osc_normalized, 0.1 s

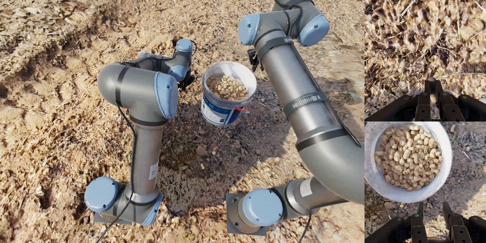R 504 -272 411, 1 0 -100, 18 -98 0, 30. L 641 35 80, 1 0 -100, 40 -92 0, 10. Camera -125 2 1017, 50 2 -86, 7 -100 2

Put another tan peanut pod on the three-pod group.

[0.000, 0.000, 0.000, 0.000, 0.000, 0.000, 0.32, 0.155, -0.035, -0.012, 0.000, 0.004, 0.066, 0.76]
